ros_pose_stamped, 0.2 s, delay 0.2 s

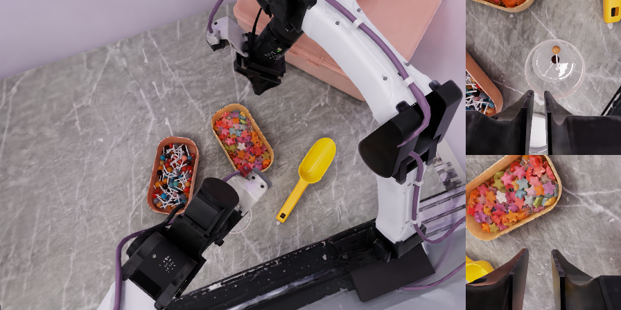R 413 -152 158, 0 51 -86, 92 -33 -19, 25. L 189 6 134, 26 -49 -83, -90 -43 -3, 13. Camera 146 -8 752, 23 -7 -97, -35 -94 -1
right_pose: {position: {x: 0.4130, y: -0.1522, z: 0.1578}, orientation: {x: -0.803, y: -0.534, z: -0.147, w: 0.217}}
right_gripper: {position: 0.0249}
left_pose: {position: {x: 0.1887, y: 0.0057, z: 0.1339}, orientation: {x: 0.808, y: -0.515, z: 0.250, w: 0.142}}
left_gripper: {position: 0.0130}

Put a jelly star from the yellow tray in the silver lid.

right_pose: {position: {x: 0.4145, y: -0.1492, z: 0.1443}, orientation: {x: -0.736, y: -0.641, z: -0.134, w: 0.171}}
right_gripper: {position: 0.0245}
left_pose: {position: {x: 0.1863, y: 0.0822, z: 0.1334}, orientation: {x: 0.868, y: -0.422, z: 0.237, w: 0.113}}
left_gripper: {position: 0.0120}
